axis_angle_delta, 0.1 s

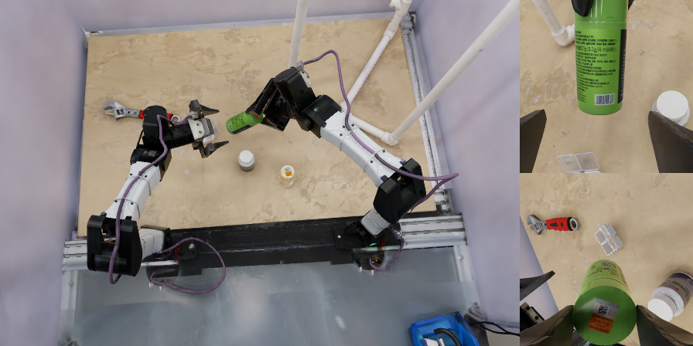R 327 1 213, 47 50 -73, -31 -68 -66, 49. L 306 108 189, 31 -92 -23, -94 -26 -23, 86. Camera -123 19 1215, 27 -1 -96, -6 -100 -1

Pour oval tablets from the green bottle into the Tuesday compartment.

right position: 0.0 0.0 0.0; gripper: 0.5
left position: 0.6 -1.1 -0.1; rotation: -0.12 0.02 -0.99 0.2; gripper: 8.7
